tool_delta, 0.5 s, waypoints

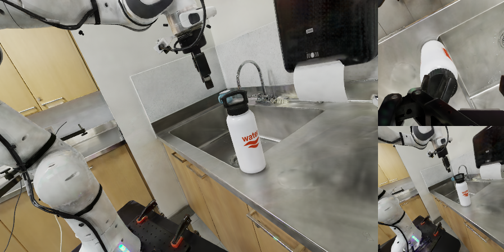R 35 85 597, 5 99 12, -2 -12 99, 88. Camera 659, -11 31 94, 94 33 0

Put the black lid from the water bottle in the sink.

R443482518515503539500
